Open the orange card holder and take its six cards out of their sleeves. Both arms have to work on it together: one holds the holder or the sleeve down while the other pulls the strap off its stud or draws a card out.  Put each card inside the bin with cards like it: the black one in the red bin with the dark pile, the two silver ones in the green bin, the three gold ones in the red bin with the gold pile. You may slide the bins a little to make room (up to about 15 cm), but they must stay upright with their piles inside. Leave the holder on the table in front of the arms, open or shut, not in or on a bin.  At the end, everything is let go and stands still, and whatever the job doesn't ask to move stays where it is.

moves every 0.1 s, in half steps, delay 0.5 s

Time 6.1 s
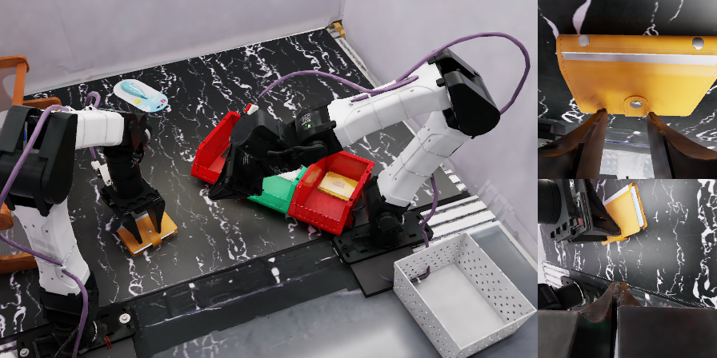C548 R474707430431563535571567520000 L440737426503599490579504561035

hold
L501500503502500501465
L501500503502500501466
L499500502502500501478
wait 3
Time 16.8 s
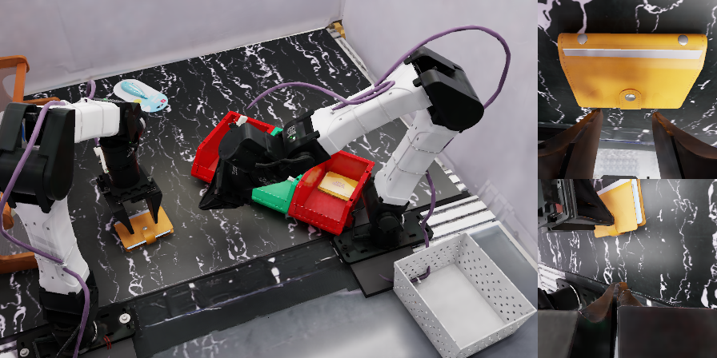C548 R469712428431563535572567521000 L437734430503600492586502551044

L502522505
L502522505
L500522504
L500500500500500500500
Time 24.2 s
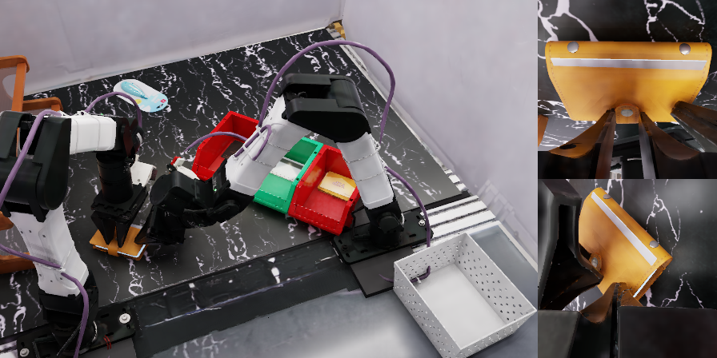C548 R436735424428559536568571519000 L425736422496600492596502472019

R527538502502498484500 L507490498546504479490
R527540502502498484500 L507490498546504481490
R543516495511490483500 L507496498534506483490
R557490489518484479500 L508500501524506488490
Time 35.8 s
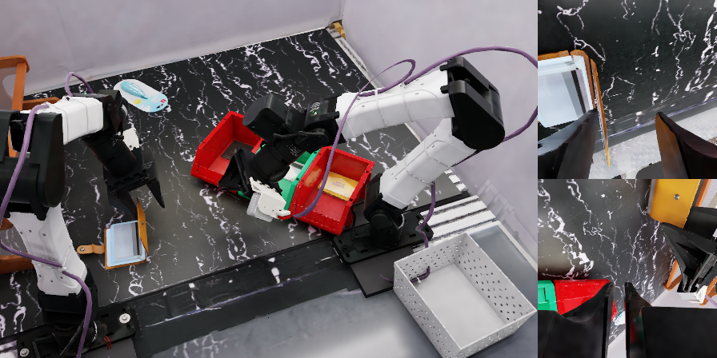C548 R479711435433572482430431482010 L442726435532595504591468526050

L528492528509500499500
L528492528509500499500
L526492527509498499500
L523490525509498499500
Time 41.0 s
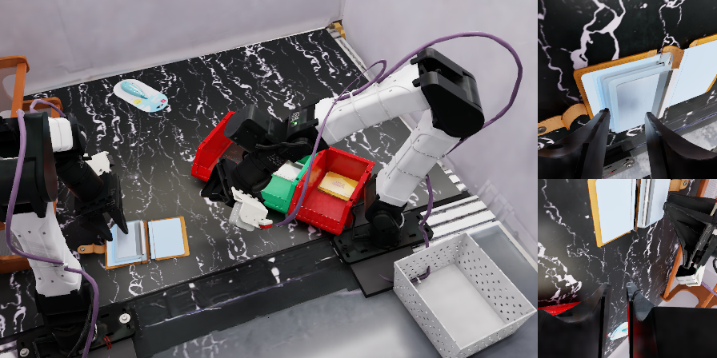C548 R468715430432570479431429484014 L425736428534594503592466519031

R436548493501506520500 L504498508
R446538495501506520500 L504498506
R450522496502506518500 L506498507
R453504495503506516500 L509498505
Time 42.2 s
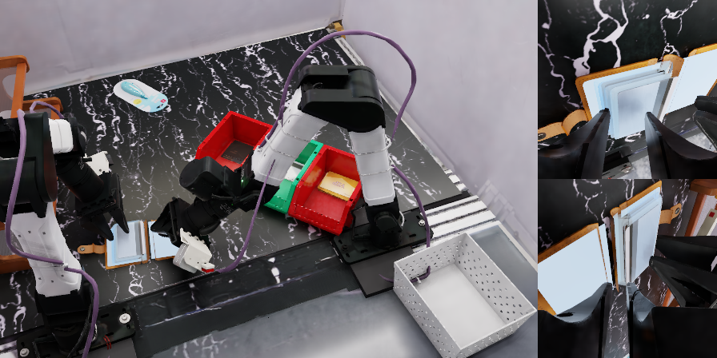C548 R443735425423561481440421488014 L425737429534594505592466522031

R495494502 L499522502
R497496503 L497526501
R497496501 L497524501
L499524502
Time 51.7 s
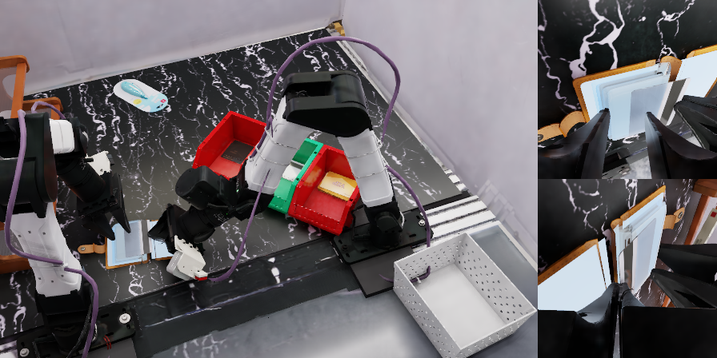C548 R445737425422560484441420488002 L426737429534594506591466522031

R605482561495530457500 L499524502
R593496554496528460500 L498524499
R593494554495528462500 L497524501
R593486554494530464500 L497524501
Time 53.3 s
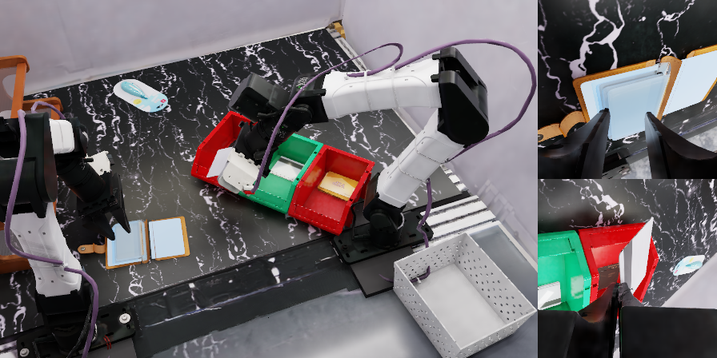C548 R487707453448585509419447524001 L426737429534594506591466522031

R590514540496510477500 L497524501
R572538525496506482500 L498524499
R553554513497500486500 L497524501
R539570504495498490500 L497524501
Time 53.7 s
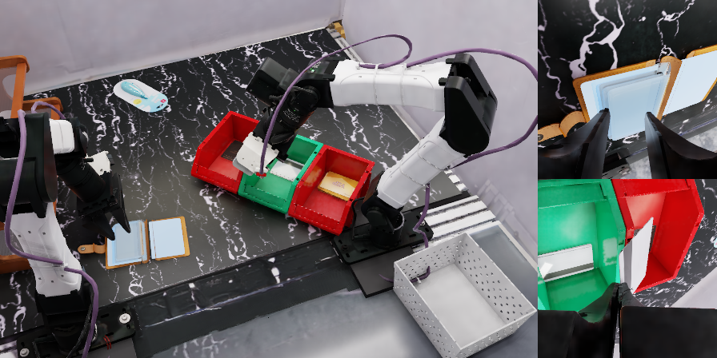C548 R499708461458589514418456536001 L426737429534594506591466522031

R530562499495496492500 L499524502
R518552498497496497500 L497524501
R508546496498494499500 L497524501
R507552494496494499500 L497524501
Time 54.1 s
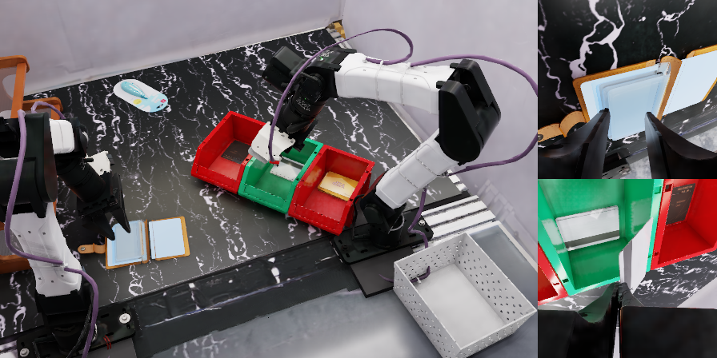C548 R511710469468593518419463545001 L426737429534594506591466522031

R509550493497494497500 L497524501
R507544494497496497500 L497524501
R509542493495496496500 L497524501
R510542491495496496500 L497524501
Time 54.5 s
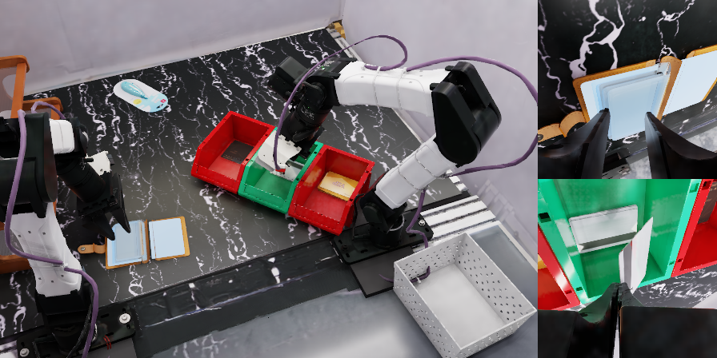C548 R514717470471594517418466546001 L426737429534594506591466522031

R512544490495496496500 L497524501
R512544490495496496500 L497524501
R512538490495496496500 L497524501
R512530492496496494500 L497524501
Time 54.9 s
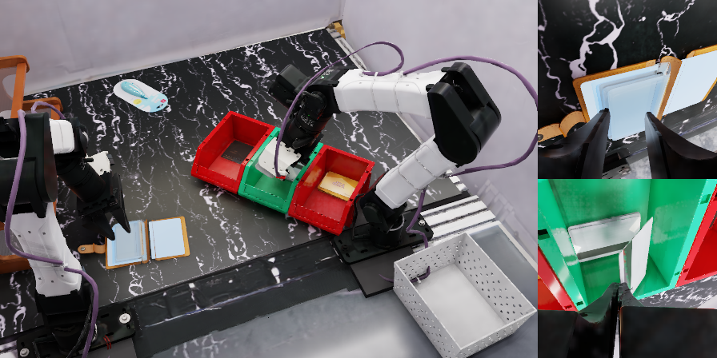C548 R513721470470594518418465545001 L426737429534594506591466522031

R512526490494496493500 L497524501
R512526490494496493500 L497524501
R515526488494496493500 L497524501
R513524488494496493500 L497524501
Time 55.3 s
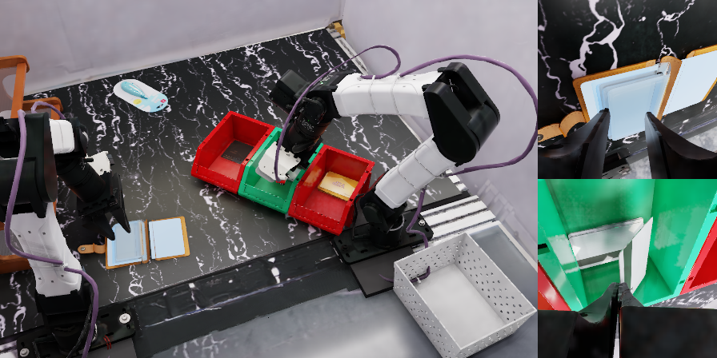C548 R513724470470593518418465545001 L426737429534594506591466522031

R513522488494496493500 L497524501
R510514491495498496500 L497524501
R507508494 L497524501
R504504495 L497524501
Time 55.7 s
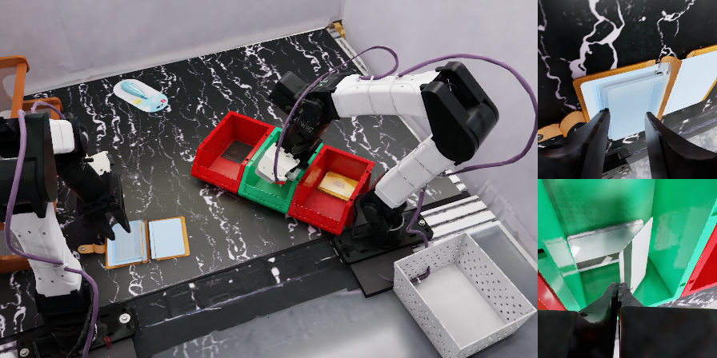C548 R513724470470593518418465545001 L426737429534594506591466522031

R501502496 L497524501
L497524501
L499524502
L497524501
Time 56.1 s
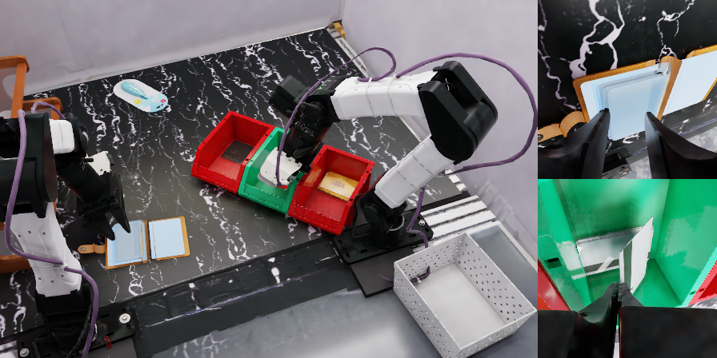C548 R515727469472595516417467544001 L426737429534594506591466522031

L497524501
R503500499500500500515 L497524501
R503500499500500500515 L497524501
R502500501500500500513 L497524501
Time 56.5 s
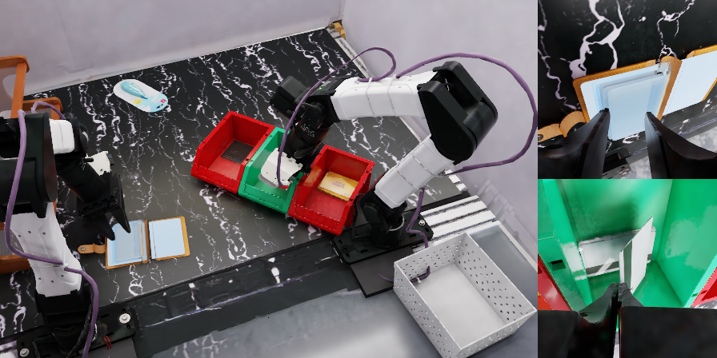C548 R515727469471595516417467544001 L426737429534594506591466522031

L498524499
L497524501
L497524501
L497524501
L497524501
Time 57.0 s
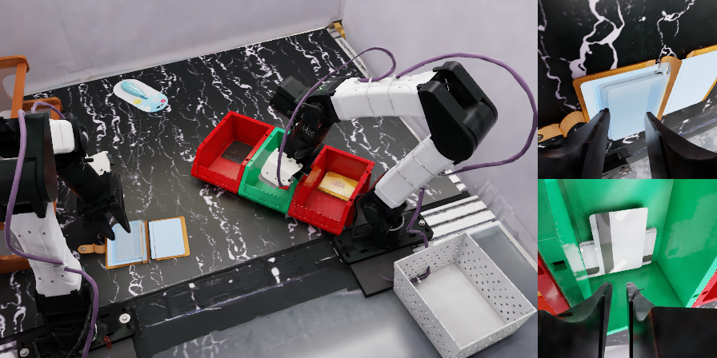C548 R515727469472595515416468545015 L426737429534594506591466522031

L497524501
R498452499 L499524502
R497406497 L497524501
R470394483502494507500 L497524501
R445400469503488514500 L497524501
R442438449498484512500 L497524501
R439470439494484511500 L497524501
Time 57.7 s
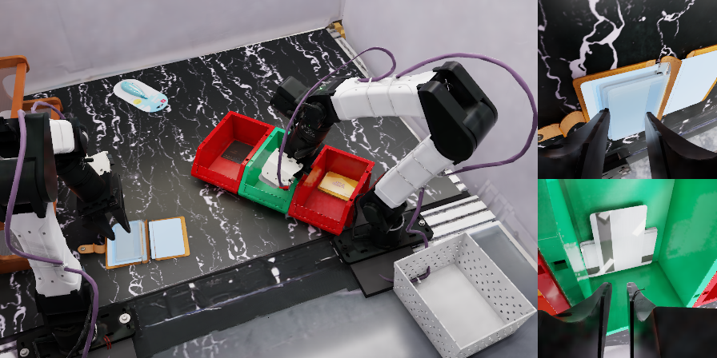C548 R515728468472595515416469545015 L426737429534594506591466522031

R429476444496486516500 L497524501
R418478446497486518500 L497524501
R430480465499492519500 L497524501
R423480467499494521500 L497524501
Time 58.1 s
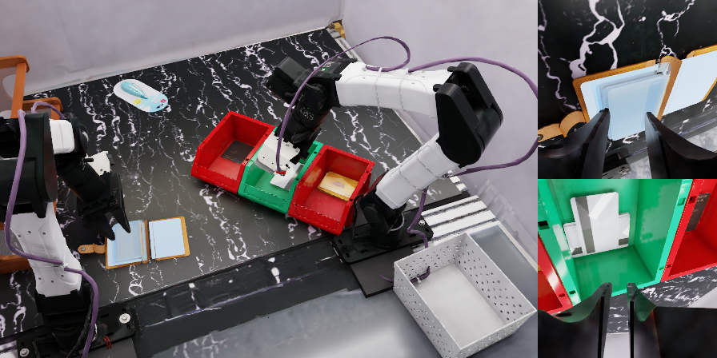C548 R510714465467594514415465538015 L426737429534594506591466522031

R415478464500492523500 L497524501
R402478453499488525500 L497524501
R415478464501490522500 L497524501
R414476468500492523500 L498524499
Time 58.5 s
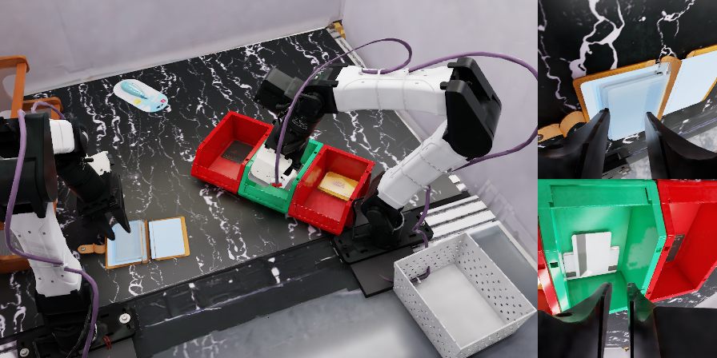C548 R502714455464593508412463529015 L426737429534594506591466522031

R409474464499490525500 L497524501
R396474453500486530500 L497524501
R410474460499488525500 L497524501
R408482461498490527500 L497524501
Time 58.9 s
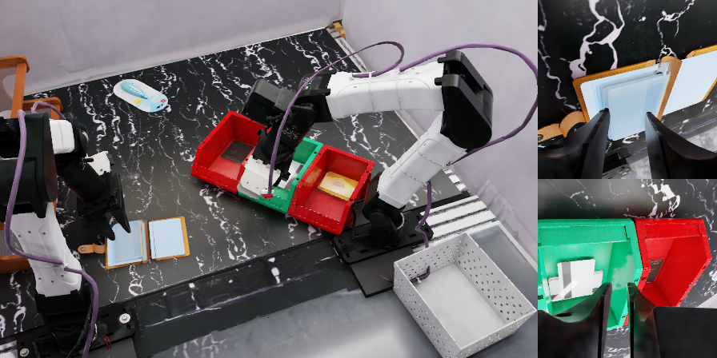C548 R495715449459591504412460524015 L426737429534594506591466522031

R407488459498490527500 L497524501
R395496448498486529500 L497524501
R414494457497490525500 L497524501
R417504460497490526500 L497524501
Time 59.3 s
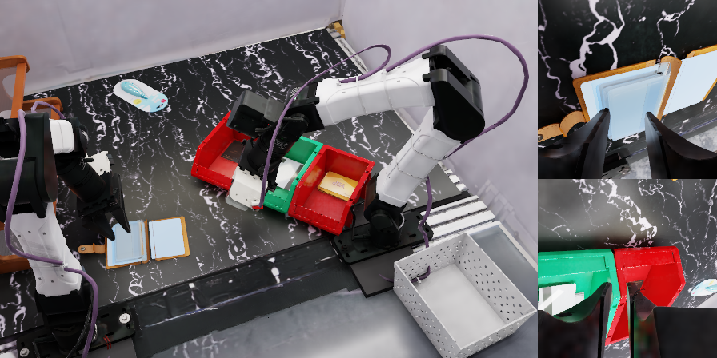C548 R485716442454589499412455516015 L426737429534594506591466522031

R417514460497490526500 L497524501
R411530452497488526500 L497524501
R431530457497490520500 L497524501
R432532460497490520500 L497524501
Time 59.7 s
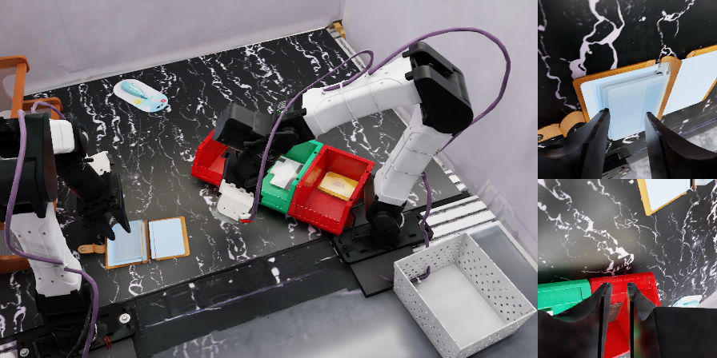C548 R477718437449586496414450511015 L426737429534594506591466522031

R431528462496490522500 L497524501
R428536458496490522500 L497524501
R445530465497492518500 L497524501
R456524475497494518500 L498524499
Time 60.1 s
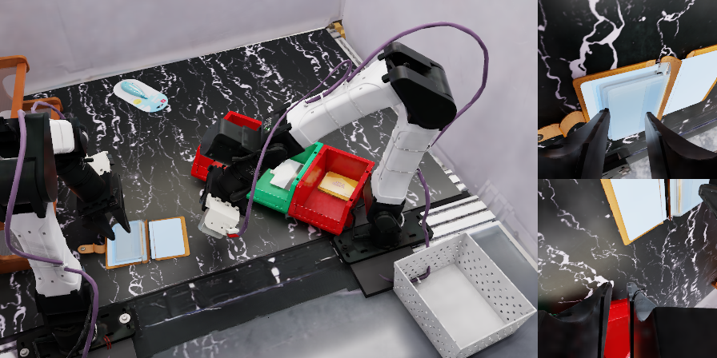C548 R468723432444583492417445506015 L426737429534594506591466522031

R463516486497498518500 L498524499
R466520487496498516500 L497524501
R472526490498498512500 L497524501
R474516488498498510500 L497524501
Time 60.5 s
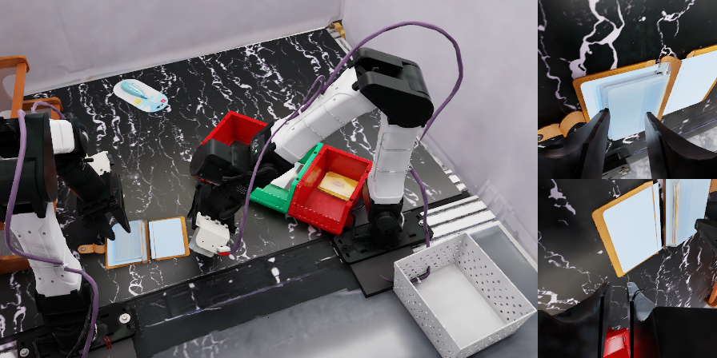C548 R462732427442581488419442502015 L426737429534594506591466522031

R476510489498498510500 L497524501
R476506489498498510500 L498524499
R480510490498498510500 L497524501
R484516492499498508500 L497524501
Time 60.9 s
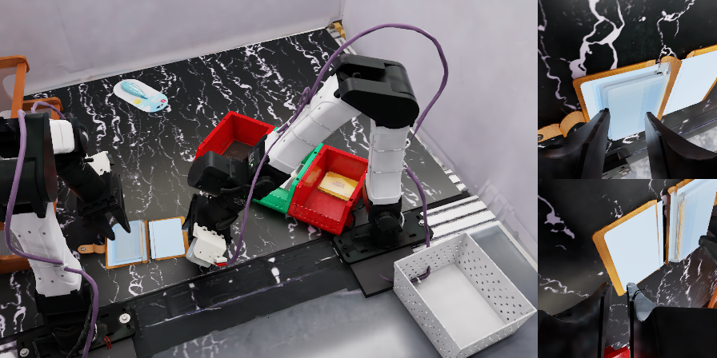C548 R460736426440579487421439502015 L426737429534594506591466522031

R484518492499500508500 L497524501
R482512491499498508500 L497524501
R482502491499498508500 L497524501
R486500491500500506500 L497524501
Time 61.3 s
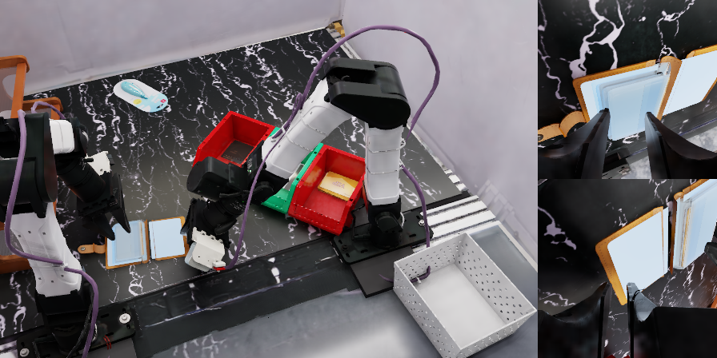C548 R458738426439578487421438502015 L426737429534594506591466522031

R488500491 L500524500
R488500491 L497524501
R488500491 L497524501
R490500492 L497524501
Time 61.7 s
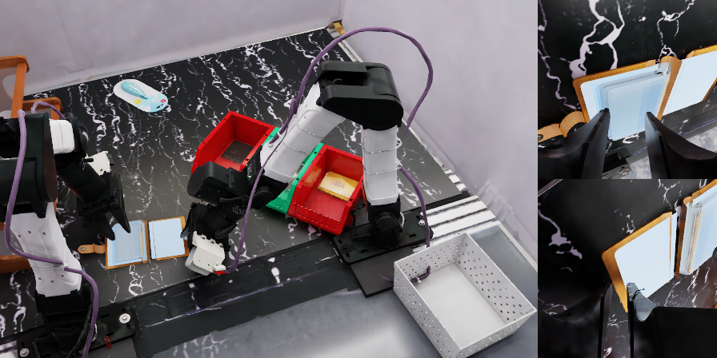C548 R458741426438577487422438502015 L426737429534594506591466522031

R493500495 L497524501
L497524501
L497524501
L498524499
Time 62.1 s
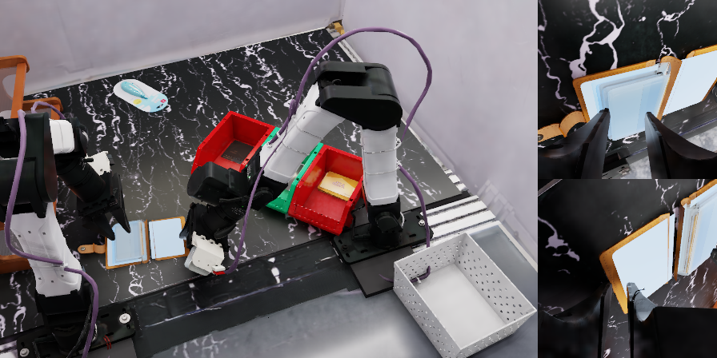C548 R457741425437577487422437501015 L426737429534594506591466522031

R499504502 L500518500
R499506502 L502514501
R499506502 L504508501
R499506502 L506504500
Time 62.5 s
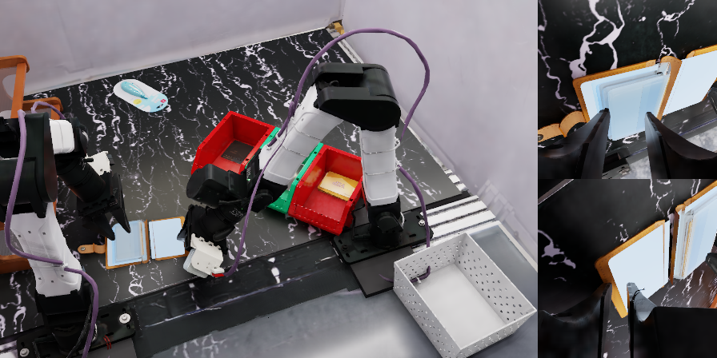C548 R457741424437576486423436501015 L426737429534594506591466522031

R499506502 L508498501
R499506502 L510494502
R499506502 L515488501501502498500
R499506502 L518480503
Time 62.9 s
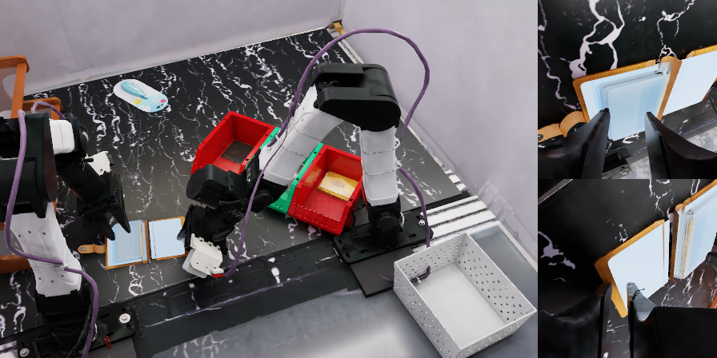C548 R457741424436576487423436502015 L426737429534594506591466522031

R499506502 L522472504502500488500
R499506502 L525466507504500484500
R499506502 L527464508505500481500
R499506502 L531460509503500480500
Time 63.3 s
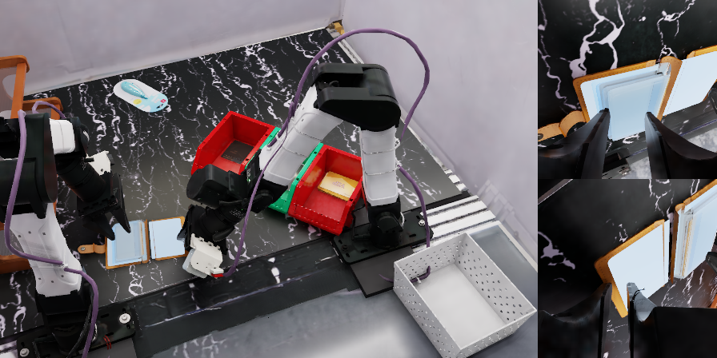C548 R457741424436576487423436502015 L426737429532594506592467522031

R499506502 L533460510504500478500
R499506502 L537458510505500476500
R499506502 L539460510505500474500
R499506502 L538460512505500474500
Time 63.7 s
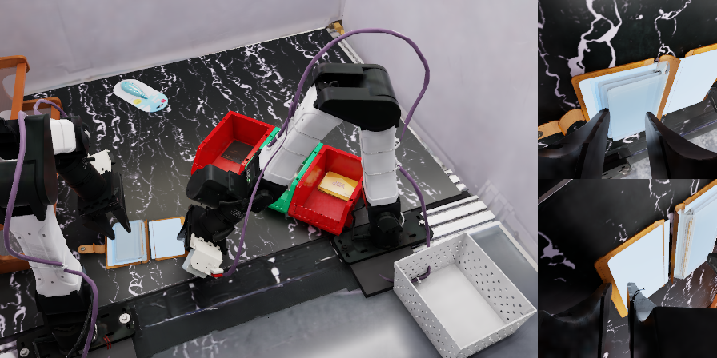C548 R457741424436576487423436502015 L426736429532595506592467521031

R499506502 L536464511505500476500
R499506502 L534468511504500478500
R499506502 L533472510504500478500
R499506502 L533474510503500480500
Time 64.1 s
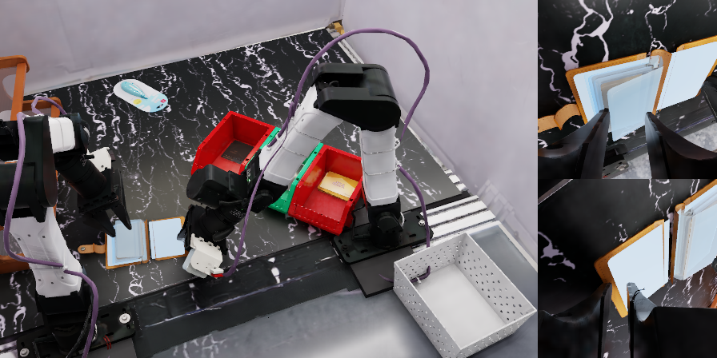C548 R457741424436576487423436502015 L427734429534594507592465521031

R499506502 L531474509503500480500
R499506502 L531474509503500480500
R499506502 L531474509503500480500
R499506502 L531476509503500480500
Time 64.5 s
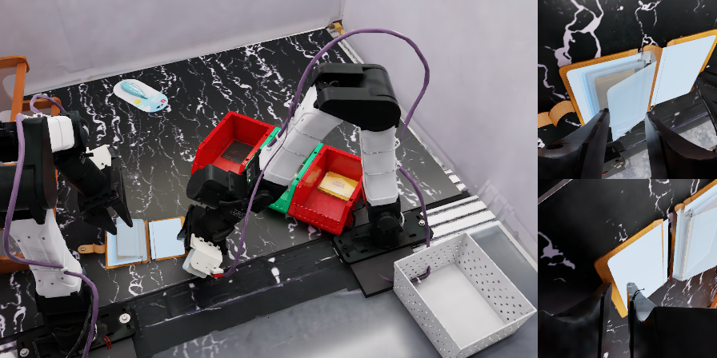C548 R457741424436576487423436502015 L428733429535593507591464521031

R499506502 L531466509503500480500
R499506502 L533456510503500480500
R499506502 L538450512503500480500
R499506502 L540450513503500482500
R499506502 L548458514503500486500
R499506502 L556466516502500490500
R499506502 L567482521503498493500
R499506502 L576496524501498492500
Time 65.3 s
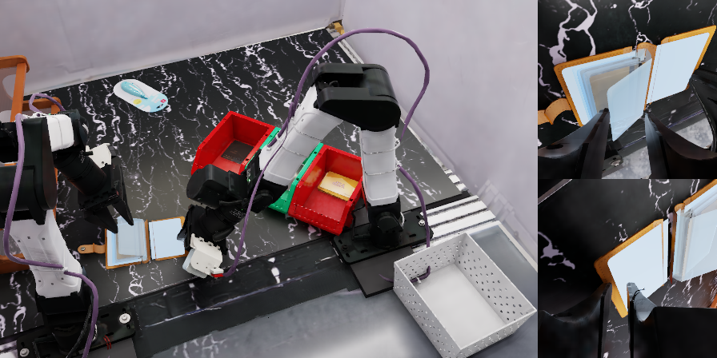C548 R457741424436576487423436502015 L429730430539592508590461521031

R499506502 L576512526500498494500
R501506503 L569524528
R504508501 L558532528499494497500
R506508502 L550536525501492498500
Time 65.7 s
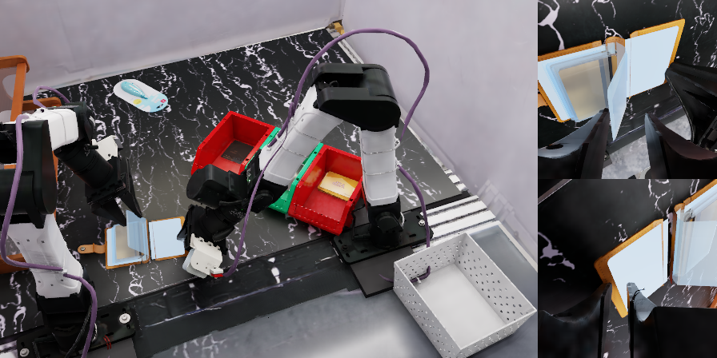C548 R457741424436576487423436502015 L436726431542591508589458520031

R506508500 L537542522500492500500
R506508500 L527548519500494500500
R506508500 L480510508498496512500
R506508502 L437468496499496521500
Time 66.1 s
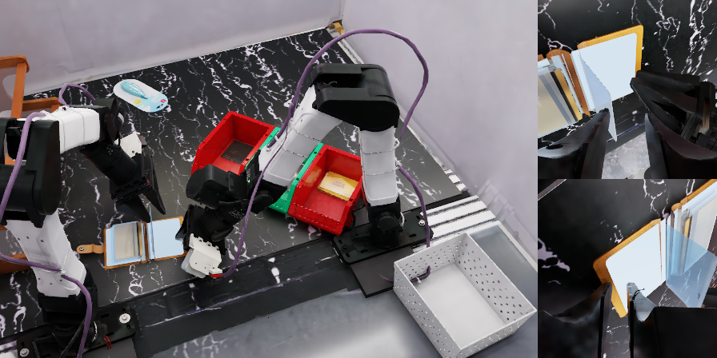C548 R456740424435575487424435502015 L447728433544590507588456518031

R506508502 L407454487499498525500
R506508500 L390450485502500524500
R506508500 L392464481501502520500
R506508500 L398486475498506516500
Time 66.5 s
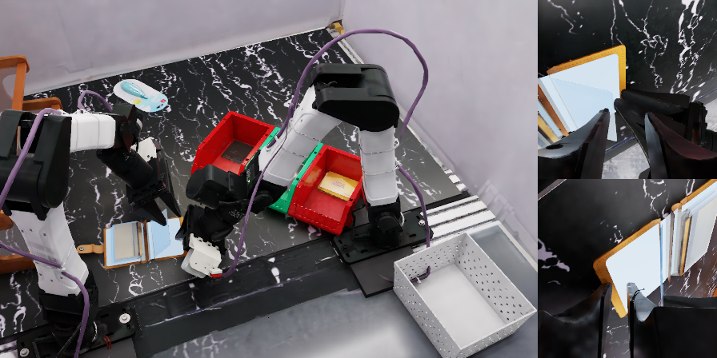C548 R456740424435575487424435502015 L452733435545589507587455520031

R506508502 L407498474498508512500
R506508500 L418502480500510511500
R506508500 L432502481501510509500
R506508500 L453512483499512508500
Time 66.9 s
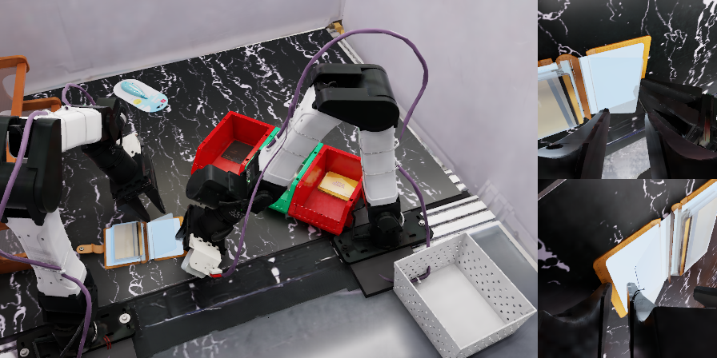C548 R456740424435575487424435502015 L440727434538592509589461524031

R506508502 L470520484500510506500
R506508500 L478526485498508506500
R506508500 L480530486498506506500
R506508500 L479528494500504506500
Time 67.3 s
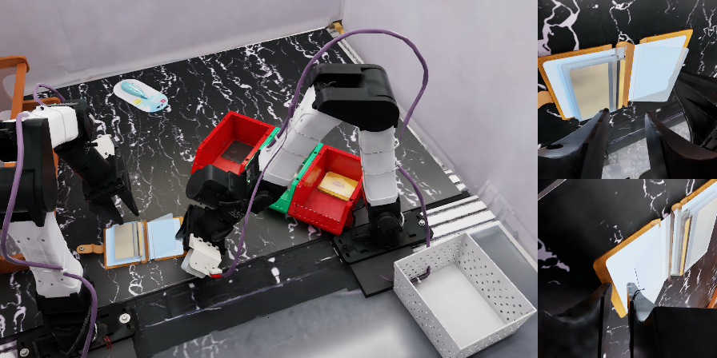C548 R456740424435575487424435502015 L430727432536593508590463525031

R506508502 L479528499500504506500
R506508500 L481530499500504506500
R506508500 L481530499498504506500
R506508500 L481526499498502506500
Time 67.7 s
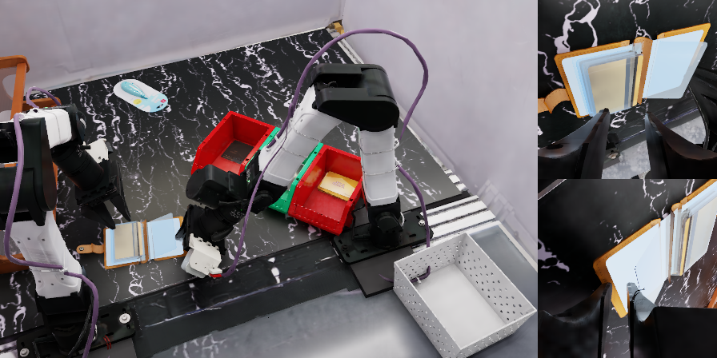C548 R456740424435575487424435502015 L427729429536593506590464523031

R506508500 L481518499500502506500
R506508500 L481514499500502506500
R506508500 L484512496498502506500
R506508502 L484510496498502506500
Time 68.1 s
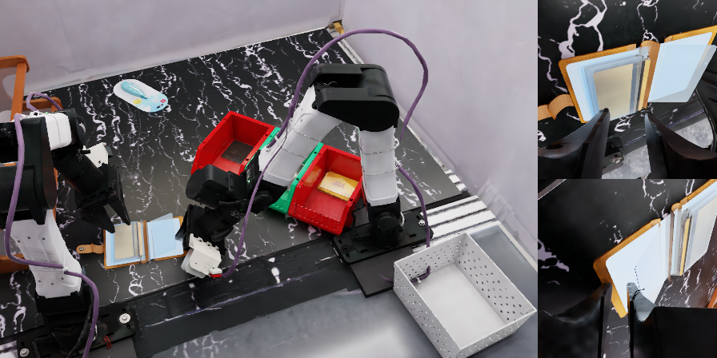C548 R456740424435575487424435502015 L427732429536593506591464522031

R506508502 L484510496498502506500
R506508500 L484510496
R506508500 L491508497
R506508500 L494504498
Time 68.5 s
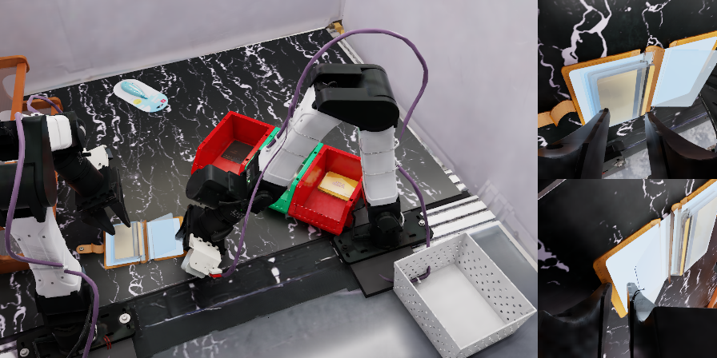C548 R456740424435575487424435502015 L426733430536593507591464522031

R506508502
R506508500
R506508500
R506508500
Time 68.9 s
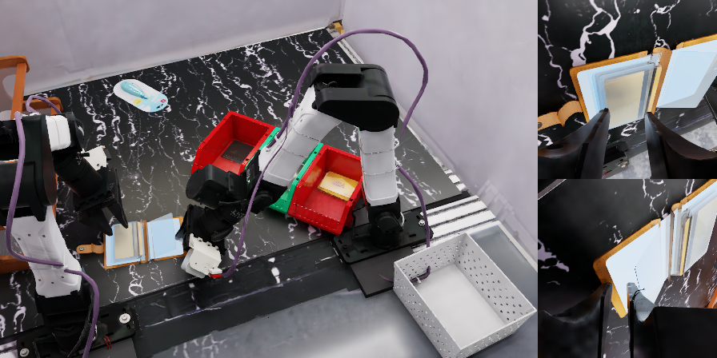C548 R456740424435575487424435502015 L425734429534594506591466522031

R506508502 L497508501
R506508502 L493518502501502498500
R506508502 L493524502
R506508500 L496524500
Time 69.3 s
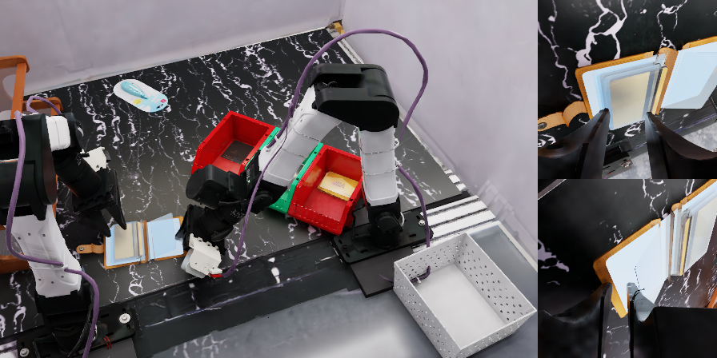C548 R456740424435575487424435502015 L424734429533594506592466521031

R506508500 L501514503
R506508500 L502506505
R506508500 L506502507
R506508500 L511500506
R506508500 L515500506
R506508500 L518500504
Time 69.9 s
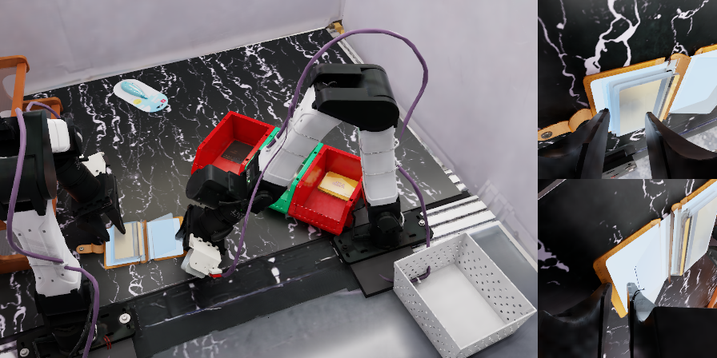C548 R456740424435575487424434502015 L423738428533594504592467521031

R506508500 L516500502
R506508500 L515500501
R507496503 L513506500
R510486502 L510512502
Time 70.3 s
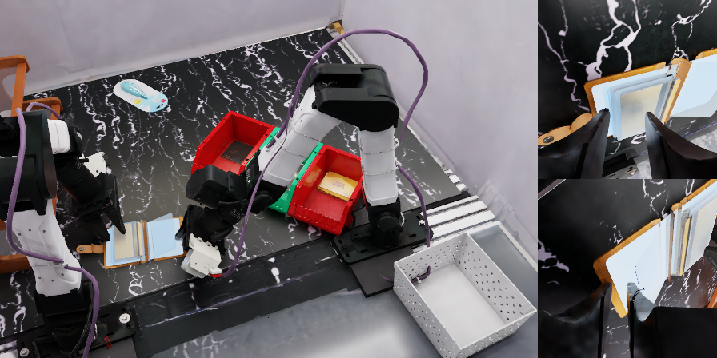C548 R456740424435575487424434502015 L423738429533594506592466521031

R524460509502496501500 L510514502
R537434514505492504500 L510518502
R539424515504492506500 L511520500
R518402520510484519500 L509524499
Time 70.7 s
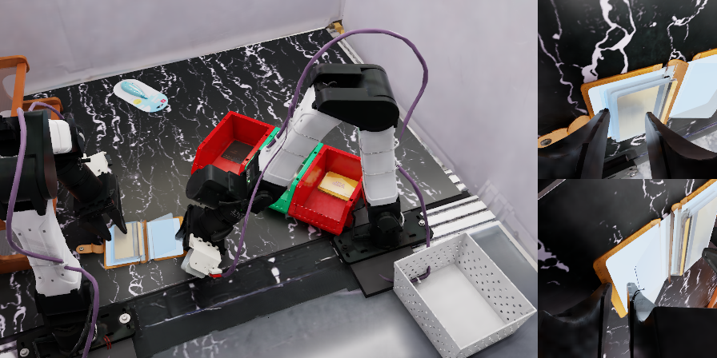C548 R456740424435575487424434502015 L424738430533594506592466519031

R498400523516478527500 L508528501
R469430514515478523500 L509528499
R442452502513480518500 L509528499
R425466489508484514500 L509528499
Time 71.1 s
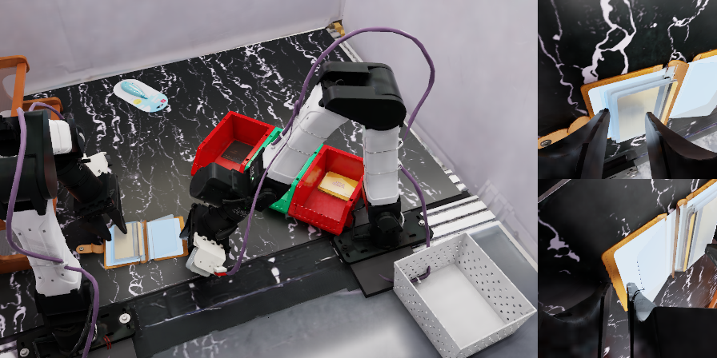C548 R460736425435575487424435500015 L424738430533594506592466520031

R418482486504488517500 L509528499
R426492485501490520500 L509528499
R439500486501492520500 L508528501
R447492487499494519500 L509528499
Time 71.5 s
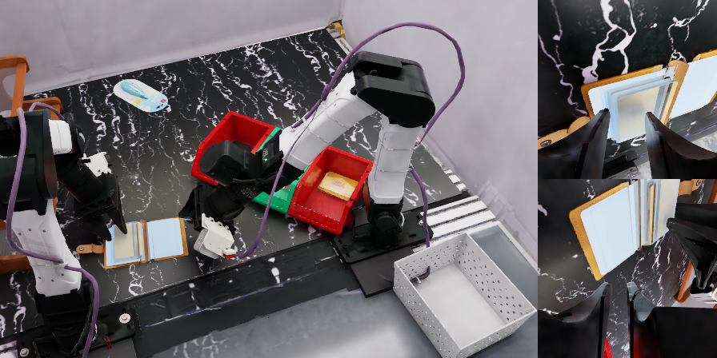C548 R458728428430570487431429491015 L424738430533594506592466520031

R447478487499494519500 L509528499
R445468486501494520500 L508528501
R447468487500496517500 L509528499
R453470489501496515500 L509528499
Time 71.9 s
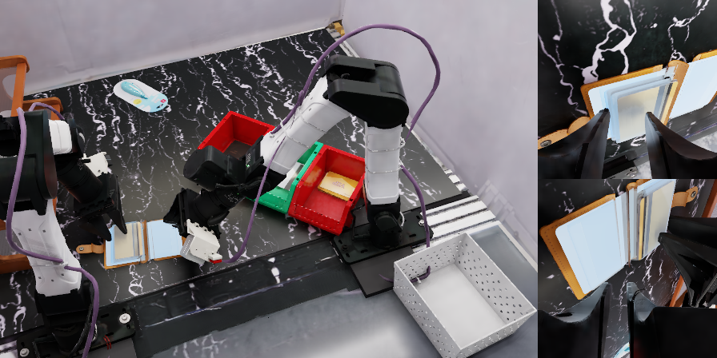C548 R450733428430570486431428489015 L424738430533594506592466520031

R459472491501496513500 L508528501
R462472494500498513500 L508528501
R462474494500498513500 L509528499
R462472492500498513500 L509528499
